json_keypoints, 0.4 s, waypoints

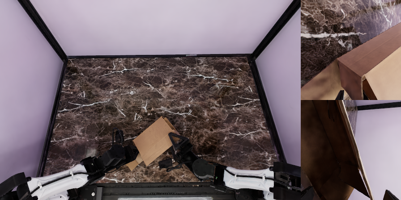R 208 -27 133, 76 61 -22, 24 6 97, 86. L 179 125 59, 41 -62 -66, 17 -66 73, 15. Camera 40 58 908, 42 0 -91, -1 -100 -1
{"right": {"points": [116.4, -100.6, 160.0, 195.0, -30.6, 81.8, 220.1, -24.2, 184.3]}, "left": {"points": [130.0, 199.8, 138.6, 182.4, 113.2, 71.7, 176.4, 136.5, 46.0]}}

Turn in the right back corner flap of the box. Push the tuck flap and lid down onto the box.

{"right": {"points": [129.1, -100.1, 159.8, 200.0, -25.9, 78.0, 224.6, -12.6, 180.7]}, "left": {"points": [136.5, 189.9, 141.8, 188.1, 109.5, 67.2, 180.0, 133.7, 43.5]}}
